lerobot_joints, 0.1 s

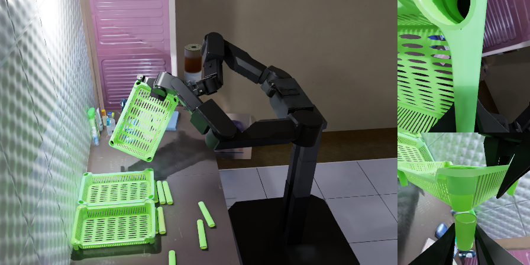R joints -113 34 111 -121 -39 -38 65, 609 -82 304, 96 14 -25, 28 -44 85, 24. L joints 98 -11 -64 62 115 29 -72, 678 -64 352, 12 -74 -66, -46 -63 63, 13. Torso joints 120. Base. Camera 727 1523 1223, -11 -82 -56, -99 14 0
{"right_j1.pos": -113.4, "right_j2.pos": 33.9, "right_j3.pos": 111.3, "right_j4.pos": -121.3, "right_j5.pos": -38.6, "right_j6.pos": -38.0, "right_j7.pos": 65.5, "right_grip.pos": 24, "left_j1.pos": 97.9, "left_j2.pos": -10.7, "left_j3.pos": -63.7, "left_j4.pos": 61.9, "left_j5.pos": 115.0, "left_j6.pos": 28.6, "left_j7.pos": -72.1, "left_grip.pos": 13, "t1.pos": 120.0, "forward.pos": 0.0, "left.pos": 0.0, "turn_left.pos": 0.0}

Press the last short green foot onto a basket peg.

{"right_j1.pos": -113.6, "right_j2.pos": 33.3, "right_j3.pos": 111.1, "right_j4.pos": -121.1, "right_j5.pos": -38.8, "right_j6.pos": -38.0, "right_j7.pos": 65.8, "right_grip.pos": 0, "left_j1.pos": 97.9, "left_j2.pos": -10.7, "left_j3.pos": -63.7, "left_j4.pos": 61.9, "left_j5.pos": 115.0, "left_j6.pos": 28.6, "left_j7.pos": -72.1, "left_grip.pos": 0, "t1.pos": 120.0, "forward.pos": 0.0, "left.pos": 0.0, "turn_left.pos": 0.0}
